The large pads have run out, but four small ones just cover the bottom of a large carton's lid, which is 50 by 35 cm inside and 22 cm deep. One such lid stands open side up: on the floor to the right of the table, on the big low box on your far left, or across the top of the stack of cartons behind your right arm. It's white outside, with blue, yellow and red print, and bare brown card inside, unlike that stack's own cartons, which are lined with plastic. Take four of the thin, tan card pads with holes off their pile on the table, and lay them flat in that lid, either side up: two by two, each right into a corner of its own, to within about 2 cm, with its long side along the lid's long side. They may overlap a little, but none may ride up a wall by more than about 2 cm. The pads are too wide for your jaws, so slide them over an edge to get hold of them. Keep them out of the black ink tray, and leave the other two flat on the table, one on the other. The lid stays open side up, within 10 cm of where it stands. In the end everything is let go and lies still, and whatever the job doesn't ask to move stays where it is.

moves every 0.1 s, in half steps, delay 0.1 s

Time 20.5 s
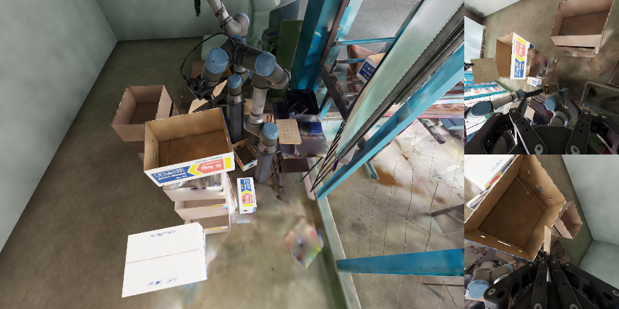C558 R454665438461585535437447557005 L434654627499585447474551582088

R401690447515546506495
R396740458520552510495
R406770481523556512495
R428776508524554515495
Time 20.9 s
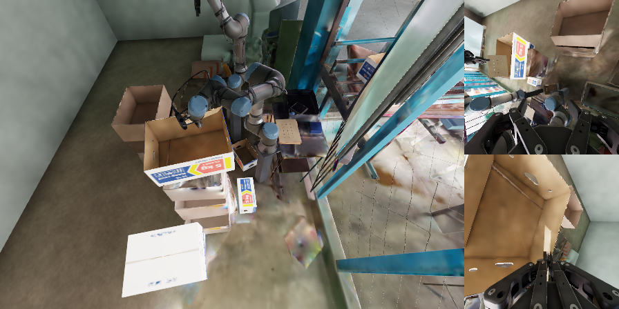C558 R436702428470579554458438567005 L434654627499585447474551582088

R454754533522548514495
R476706542519536512495
R492630534512522508495
R500558518507510504495
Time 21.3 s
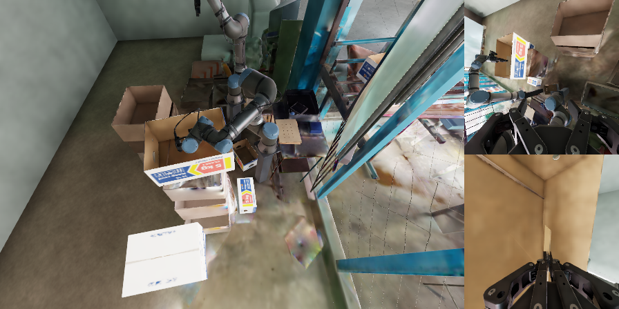C558 R429745433482569570482427566005 L434654627499585447474551582088

R500514504
hold
hold
hold
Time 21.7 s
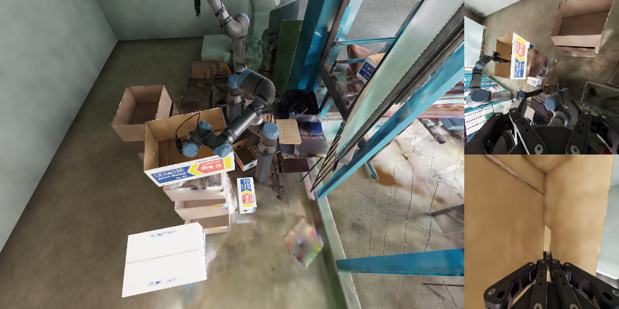C558 R429749434483567572484426565005 L434654627499585447474551582088

hold
R504506509
R512510515
R517514520
R516512517
R510508512
R504502506
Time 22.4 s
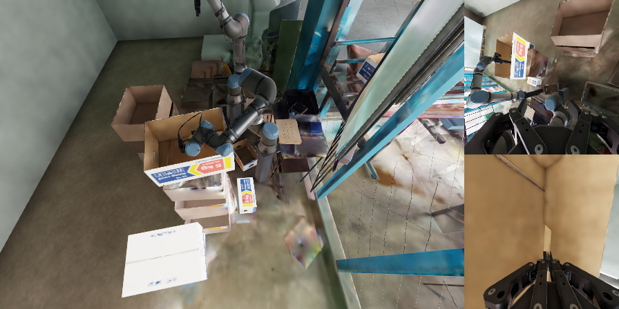C558 R431752437483567572485426565005 L434654627499585447474551582088

R499498502497500501514
R500500500498500499507
R502500501500500500507
hold
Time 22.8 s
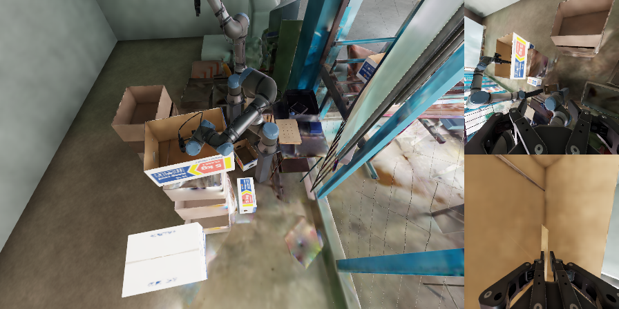C558 R431752438483567572485426566013 L434654627499585447474551582088

hold
hold
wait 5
R498504508
R499510515
